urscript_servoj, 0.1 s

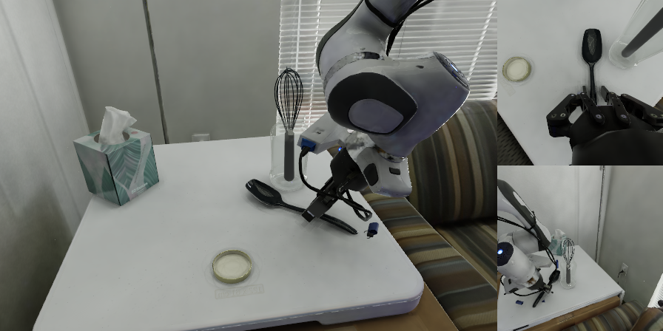R joints 1 50 6 -102 136 179 34, 623 22 21, 47 11 -87, 24 -97 1, 40. Camera 316 465 432, 65 -57 -51, -67 -74 -1
servoj([0.0112, 0.8661, 0.1087, -1.7854, 2.3651, 3.1224, 0.5855])
rq_move(139)

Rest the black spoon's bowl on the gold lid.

servoj([0.0252, 0.8804, 0.0902, -1.7746, 2.3767, 3.0931, 0.5756])
rq_move(255)
